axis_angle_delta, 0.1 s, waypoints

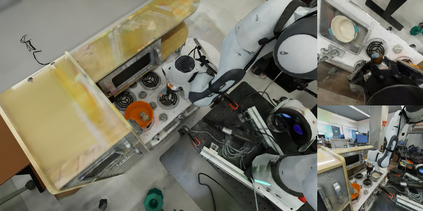R 555 51 109, 12 0 -99, -57 82 -7, 46. Camera 306 333 973, 25 -20 -95, -63 -78 0

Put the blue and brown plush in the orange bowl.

position: 0.5 2.2 2.0; rotation: 0.04 -0.32 0.95 7.8; gripper: 0.6
